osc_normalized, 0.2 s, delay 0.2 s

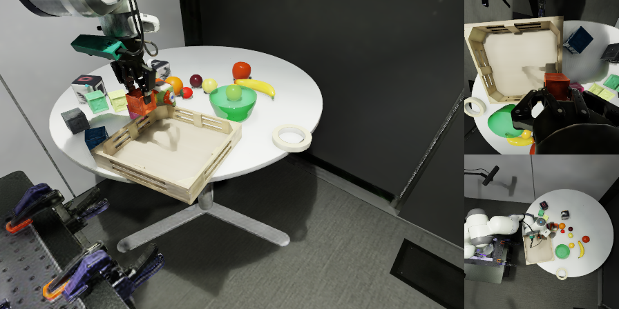R 517 186 127, -2 -2 -100, -19 98 -2, 48. Camera 190 -440 483, 57 50 -65, 65 -76 -1

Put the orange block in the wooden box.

[0.032, -0.119, -0.050, -0.003, -0.002, 0.005, 0.80]
